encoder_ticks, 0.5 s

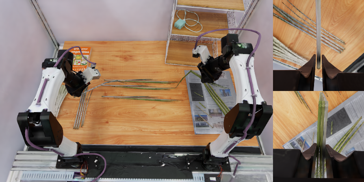R joints -5 97 99 -80 -27 -56, 337 -284 210, 25 43 -87, 82 -57 -4, 13. L joints 2 87 80 -74 13 61, 282 307 160, 16 -23 -96, -86 -50 -2, 6. Camera -168 8 960, 50 2 -86, 2 -100 -2
1994,3146,3178,1139,1743,1413,13,2076,3037,2955,1206,2201,2746,6

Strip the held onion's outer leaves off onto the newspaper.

1892,3206,3235,1236,1812,1613,11,2173,2929,2850,1291,2167,2519,4
